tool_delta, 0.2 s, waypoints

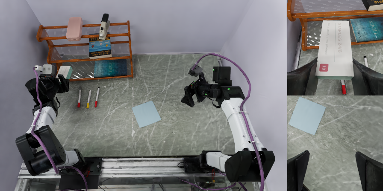R 224 732 434, -57 65 50, 70 7 71, 84. L -418 754 532, 4 24 97, 100 -2 -4, 54. Camera 952, 1 86 50, 100 -1 0

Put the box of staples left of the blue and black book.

R470537479475489520499 L525470527515504499459
